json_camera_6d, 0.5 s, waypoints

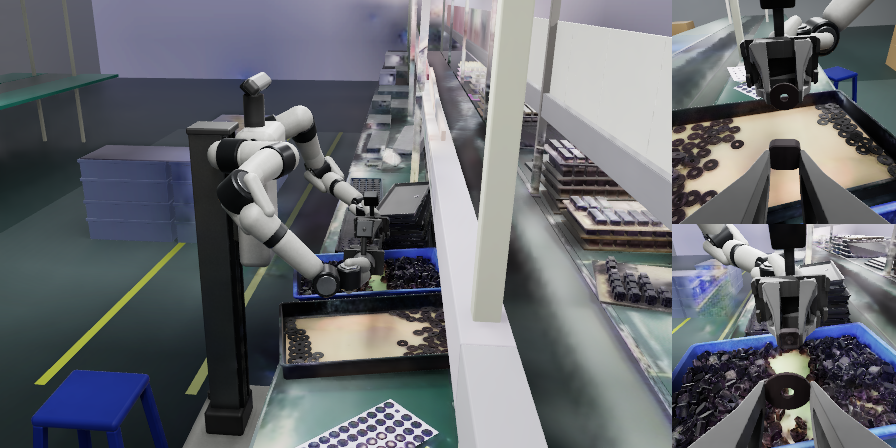R 79 71 1652, 10 -29 95, 99 5 -9, 27. L 92 45 1741, -14 41 -90, -99 -1 15, 18. Camera 824, 0 -94 -34
{"right": {"position": [0.079, 0.071, 1.652], "rotation": [0.016, -0.955, -0.297, 0.995, 0.046, -0.093], "gripper": 0.027}, "left": {"position": [0.092, 0.045, 1.741], "rotation": [-0.050, -0.911, -0.409, -0.988, -0.014, 0.153], "gripper": 0.018}}

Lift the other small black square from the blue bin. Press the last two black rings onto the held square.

{"right": {"position": [0.082, 0.060, 1.662], "rotation": [-0.002, -0.941, -0.337, 0.994, 0.033, -0.100], "gripper": 0.022}, "left": {"position": [0.091, 0.041, 1.729], "rotation": [-0.006, -0.935, -0.355, -0.995, -0.032, 0.100], "gripper": 0.004}}
